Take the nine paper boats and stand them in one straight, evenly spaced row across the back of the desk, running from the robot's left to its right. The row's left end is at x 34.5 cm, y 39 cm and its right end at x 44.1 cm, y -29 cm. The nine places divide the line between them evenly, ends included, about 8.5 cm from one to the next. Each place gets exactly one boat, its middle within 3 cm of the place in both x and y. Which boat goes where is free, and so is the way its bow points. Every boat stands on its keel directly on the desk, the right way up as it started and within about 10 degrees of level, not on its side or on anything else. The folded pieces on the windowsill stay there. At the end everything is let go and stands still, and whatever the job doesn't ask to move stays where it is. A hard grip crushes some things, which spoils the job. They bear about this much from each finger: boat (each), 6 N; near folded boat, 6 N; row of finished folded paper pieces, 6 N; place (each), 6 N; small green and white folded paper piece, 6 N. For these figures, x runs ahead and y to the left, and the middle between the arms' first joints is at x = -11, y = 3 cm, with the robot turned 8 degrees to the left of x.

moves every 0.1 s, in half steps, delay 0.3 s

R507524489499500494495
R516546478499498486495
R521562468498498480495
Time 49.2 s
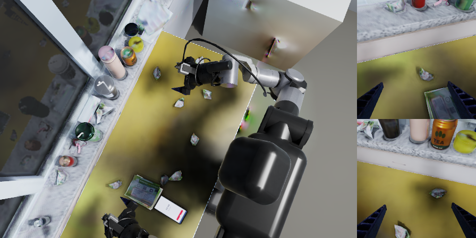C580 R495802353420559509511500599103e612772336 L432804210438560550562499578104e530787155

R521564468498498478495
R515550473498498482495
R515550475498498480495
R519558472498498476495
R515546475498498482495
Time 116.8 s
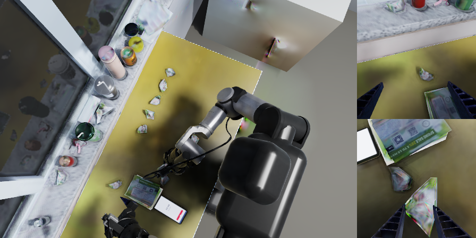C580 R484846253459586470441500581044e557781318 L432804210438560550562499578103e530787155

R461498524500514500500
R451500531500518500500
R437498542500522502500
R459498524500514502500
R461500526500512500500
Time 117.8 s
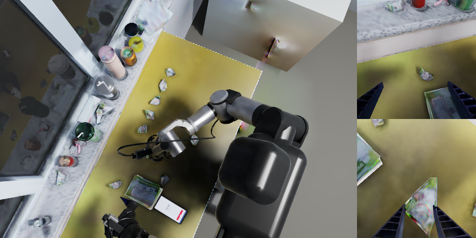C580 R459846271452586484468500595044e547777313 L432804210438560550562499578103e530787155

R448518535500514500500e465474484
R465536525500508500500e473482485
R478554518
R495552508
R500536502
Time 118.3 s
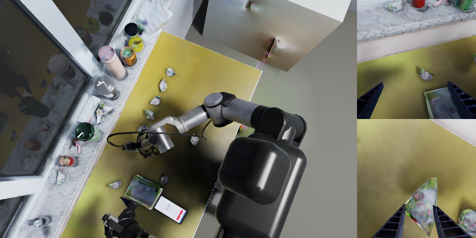C580 R449852277450586488477501597044e541774309 L432804210438560550562499578103e530787155

R500518498500498500514
R502506498500498500514
R500500498500500500509
hold
hold
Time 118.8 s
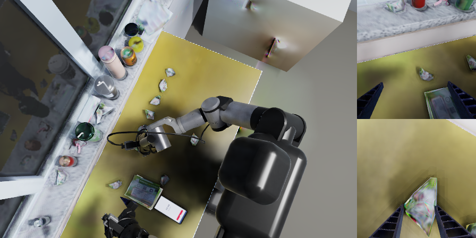C580 R448858278450586488477501597056e540774306 L432804210438560550562499578103e530787155

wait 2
R514480503
R525458507
R537438508e525492567
R542426506e527488569
R526452503
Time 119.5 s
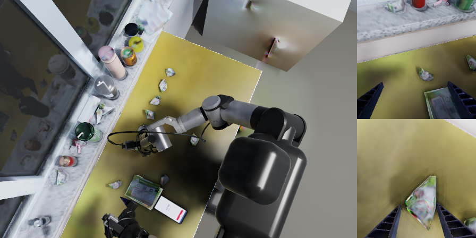C580 R452852279451586488478500598057e541773311 L432804210438560550562499578103e530787155

R507484495
hold
hold
hold
hold
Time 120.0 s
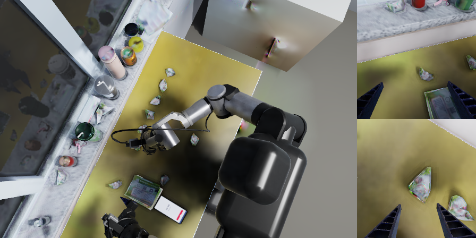C580 R456844279450586488477500597057e546773320 L432804210438560550562499578103e530788155

R520498524500504500500 L520510518498506500495
R539496548500506500500 L543518535496514500495
R532498541 L537516530496512498495
R530494537500504500500 L537516530496512498495
R537490546500506498500 L546520539496516500495
R546494557500508498500 L554524544494518499495
R527494531 L533514528496512500495
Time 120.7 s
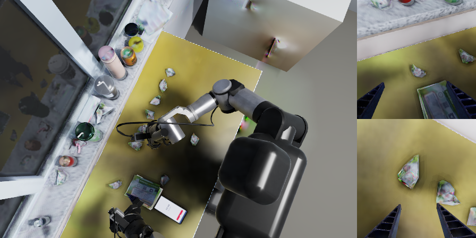C580 R463843288450586490480500598057e552773326 L440807216443562553568501573099e533788156

R529496533498506498500 L535514528496514498495
R538492544498508498500 L545520535494518497495
R546494559500508498500 L554524544494522497495
R529496533 L535516528496514500495
R527494535500506500500e535502516 L535516528496514500495
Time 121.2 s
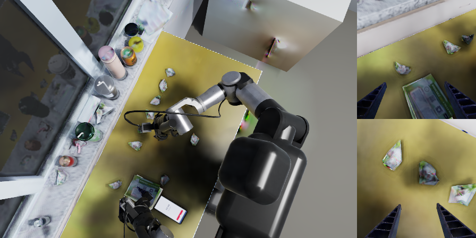C580 R472842301451587493487501599057e561772334 L451812225451565558578503562092e536789156

R536492544500508500500e544498519 L545518535494518499495
R546494559500510498500 L552522542492522497495
R529494535500506500500 L535514528494516497495
R527494535500506500500 L531512527496516500495
R535492546500508500500 L541518534494520499495
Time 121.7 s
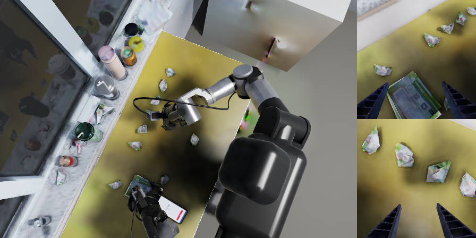C580 R482841313452588496494501600057e572770341 L462817234462569561587505548086e537789156

R546494559500512498500 L550520541494522497495
R529496533500506498500 L531512527496514500495
R529494535500506500500 L532514525494514499495
R538492544498508500500 L543518535494520499495
R546494557500510498500 L550518541494524497495
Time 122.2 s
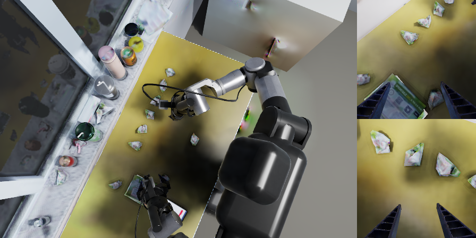C580 R491839324453588500501500600057e583765347 L472822242473573563594506534079e535790158

R527496535500506500500 L530514525496514498495
R527496535500506498500 L530512525496514500495
R537492546500508498500 L541518534494520499495
R544492559500510498500 L550520541492524497495
R529496535500506500500e532488503 L532514525496514500495
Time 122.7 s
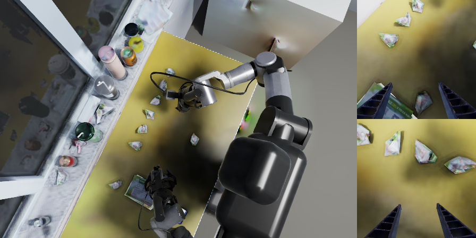C580 R499838334454589503507501600057e591760350 L480825249483576563598506520074e532791160

R528496537500506500500e530488501 L531514527496514500495
R537494546500508500500 L545520535494520497495
R544492559500510498500 L552520544494524497495
R529496535 L531514527494514499495
R528496539502506498500 L533514528494514499495
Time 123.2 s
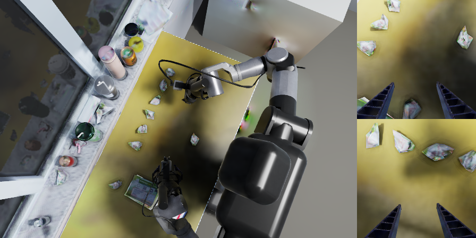C580 R509836347455589506515501599057e599754352 L491830258495579561600505502068e529792165

R539494548500506498500 L544520537494518497495
R546494559500508498500 L554522544494522497495
R530496541502506500500 L533516528496514500495
R530496537500504500500 L534516526496514500495
R537494548500506500500 L543520535494518499495
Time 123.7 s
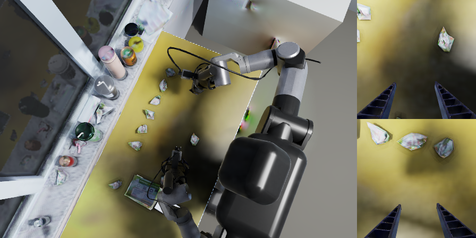C580 R519835359457590509521500598057e606744354 L503835267506582556599503485061e526793174

R542494559502508498500 L550520539494518497495
R530496537 L533514528496512498495e476496520
R512498517 L528512521496510500495e474494513
R504500504 L524514521496510502495
L526512521498508500500
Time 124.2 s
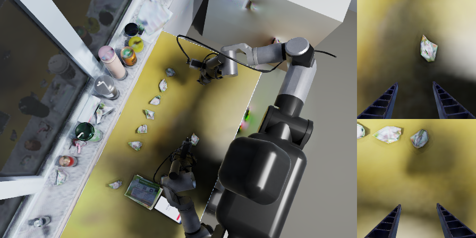C580 R527834369458590511525500597057e610737354 L512839274514584553596501473055e524794180

L520508516498506500500
L517506514498506500500e479494508
L513506511e475490506
L507506507500504500500
L508506505498504500500
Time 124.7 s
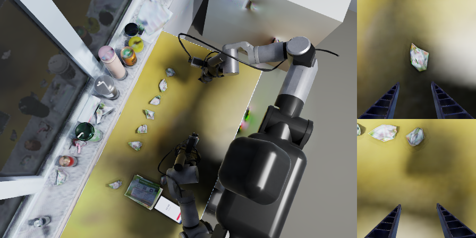C580 R527834369458590511525500597057e611736354 L518841279517585550594501467052e521793184

L507504507
L509504509500504500500
L509504507e481492504
L506502505e478490502
hold
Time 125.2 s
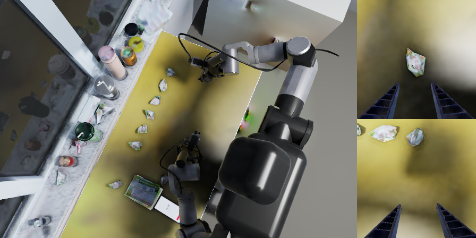C580 R527834370458590511525500597057e611736354 L520842281518585549593500464052e518792186

hold
hold
hold
L507518515498494500500
L515534532498488500500
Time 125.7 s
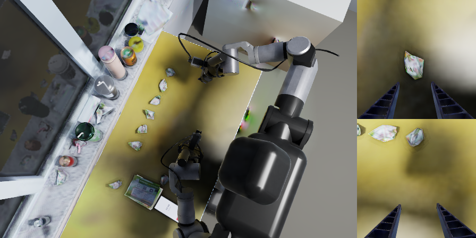C580 R527834370458590511525500597057e611736354 L520843282518586548594500465052e517792187

L521540534500492498500
L514540524
L507530515e485494511
L507524513e477490510
L503522510
L503520508
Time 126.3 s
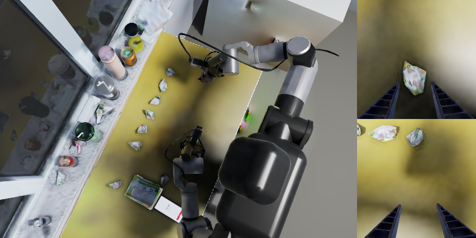C580 R527834370458590511525500597057e611736354 L523852288516585549595499469052e519793191

L503510508
L503508506e483492506
L503508506e479490506
L500510504
L500508502
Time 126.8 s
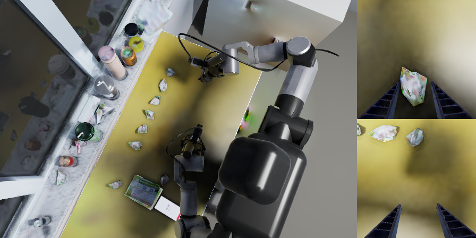C580 R527834370458590511525500597057e611736354 L524855290516585549595499470052e516792193

L502506502
L502506502
L502506502e484492502
L502504500e480490502
L498504498
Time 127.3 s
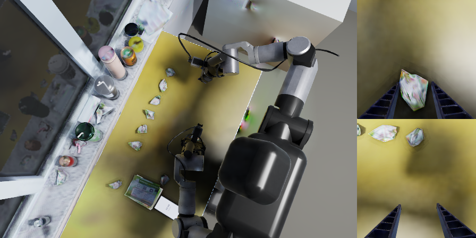C580 R527834370458590511525500597057e611736354 L524857290516586549595500469052e514790193

hold
hold
hold
hold
L500504500
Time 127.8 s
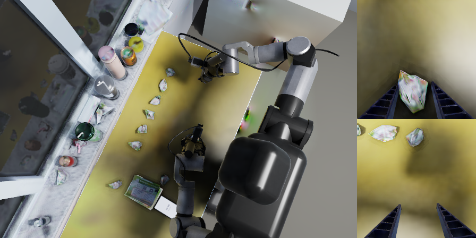C580 R527834370458590511525500597057e611736354 L524858291516586549595500469052e512789193

L500506500
L500504500
L502504498
L502504498
L502504498
L500504496
L500504496
L500504496
L500504496
L500502496
L500502496
L500504496
L500504496
L500502496
L500500496
L500496496
L500498498498500500495
L500498500500500500495
L500498500500500500495
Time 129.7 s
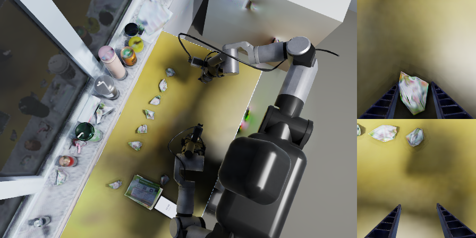C580 R527834370458590511525500597057e611736354 L524858291516586549595500469051e512789194

L502498500500500500495
L502498502500500500495
L502498502500500500495
L502498502500500500495
L500498502502500500495
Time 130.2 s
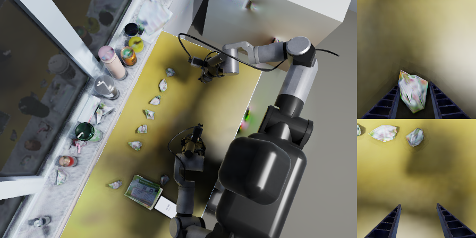C580 R527834370458590511525500597057e611736354 L524858290516586549595500469045e512789194

L500498502502500500495
L500500500500500500495
L498500500500500500495
L498500500500500500495
L498500500500500500495
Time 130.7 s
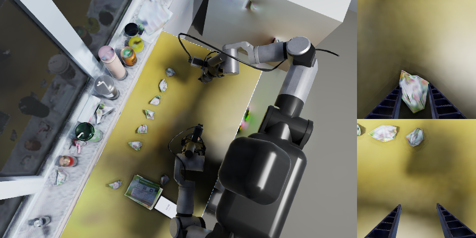C580 R527834370458590511525500597057e611736354 L524858291516586549595500469039e512789194

L498500500500500500495
L498500500500500500509
L498494500
L500488500
L500468502
